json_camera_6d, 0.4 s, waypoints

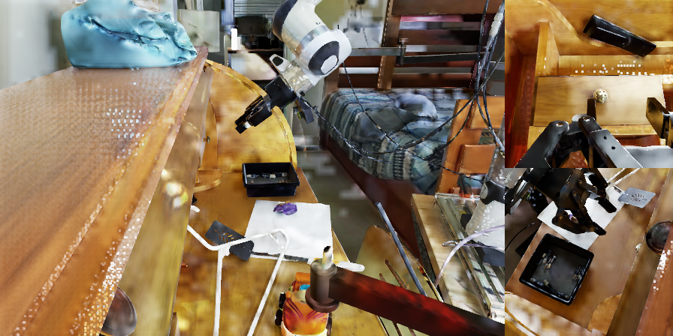R -35 -115 979, -77 60 19, 8 39 -92, 48. Camera 512, 0 -92 -39
{"arm": {"position": [-0.035, -0.115, 0.979], "rotation": [0.629, 0.693, 0.352, 0.078, 0.394, -0.916], "gripper": 0.048}}

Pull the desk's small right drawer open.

{"arm": {"position": [-0.084, -0.094, 0.998], "rotation": [0.618, 0.706, 0.347, 0.078, 0.384, -0.920], "gripper": 0.048}}
